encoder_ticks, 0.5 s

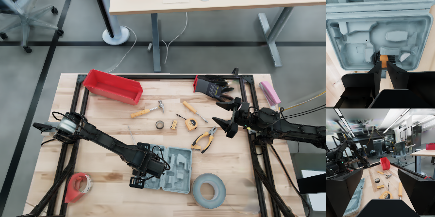R joints -7 2 0 4 11 14, 65 -228 209, 32 95 5, 92 -30 -25, 80. L joints -21 122 89 -59 -1 -15, -140 99 39, 3 3 -100, -99 11 -2, 15. Camera -309 -19 1014, 43 2 -90, 1 -100 -2
1966,2066,2053,2088,2172,2208,80,1813,3431,3065,1372,2036,1880,15

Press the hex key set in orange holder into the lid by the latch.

1966,2066,2053,2088,2172,2208,80,1813,3441,3054,1393,2036,1881,12
